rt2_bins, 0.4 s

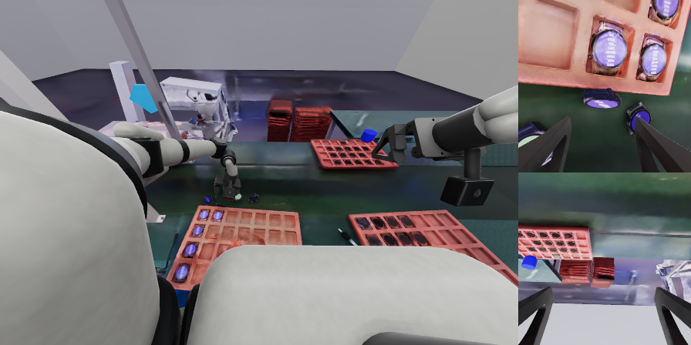R 321 -243 403, 57 0 -82, -4 100 -2, 89. L 440 218 61, -30 35 -88, -9 91 40, 57. Base. Camera 65 60 598, 70 0 -71, 0 -100 1

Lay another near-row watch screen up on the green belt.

0 128 128 128 128 128 128 1 122 127 123 134 139 118 91 128 128 128
